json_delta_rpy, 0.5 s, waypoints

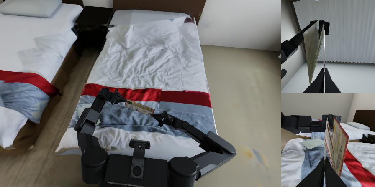R 371 -63 228, 27 96 6, 95 -27 16, 1. L 447 130 259, -23 -97 -2, 97 -23 12, 1. Camera -101 -2 1152, 57 3 -82, 9 -100 3

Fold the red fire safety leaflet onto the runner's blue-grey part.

{"right": {"position": {"x": 0.6, "y": -0.7, "z": 1.0}, "rotation": {"roll": 0.0, "pitch": -0.2, "yaw": -0.1}, "grip": 0.00}, "left": {"position": {"x": -0.2, "y": 0.8, "z": 0.8}, "rotation": {"roll": 0.0, "pitch": -0.1, "yaw": 0.1}, "grip": 0.14}}
